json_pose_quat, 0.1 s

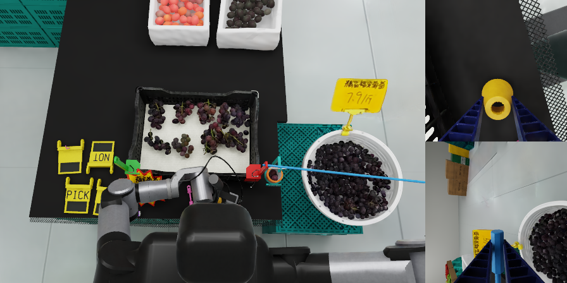R 258 -790 342, 76 -42 -49, -54 1 -84, 17. L 237 -43 42, -9 -26 -96, -95 30 1, 41. Camera 79 -8 1394, 29 -1 -96, 1 -100 2
{"right": {"position": [0.258, -0.790, 0.342], "rotation": [0.198, -0.530, 0.683, -0.463], "gripper": 0.017}, "left": {"position": [0.237, -0.043, 0.042], "rotation": [0.113, 0.587, -0.798, 0.080], "gripper": 0.041}}

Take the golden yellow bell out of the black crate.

{"right": {"gripper": 0.000}, "left": {"position": [0.238, -0.043, 0.033], "rotation": [0.114, 0.590, -0.795, 0.080], "gripper": 0.024}}
